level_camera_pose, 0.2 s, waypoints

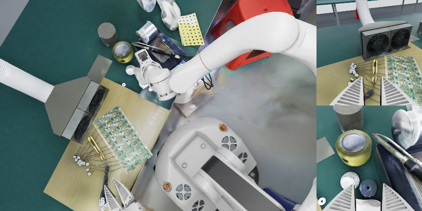R -71 1004 351, -26 85 46, 87 0 49, 46. L -172 928 -135, -55 52 65, 77 0 64, 30. Camera 1074, 0 98 17, 100 0 0
R482751338474585546587500549046 L457732216445552565577500564030

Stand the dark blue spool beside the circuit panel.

R482754338474585546587500549047
